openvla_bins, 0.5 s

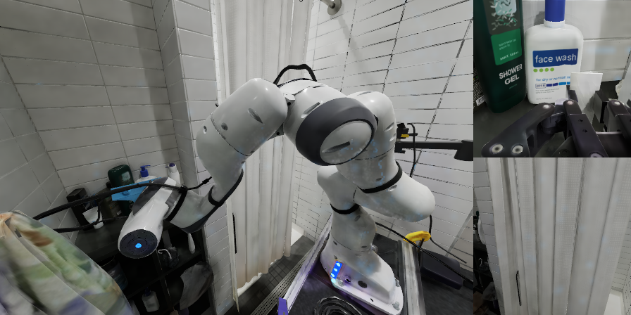R -349 164 619, -42 -6 90, 89 -19 41, 22. Camera 575, -4 -94 -33

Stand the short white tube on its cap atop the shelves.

128 128 128 129 128 128 1
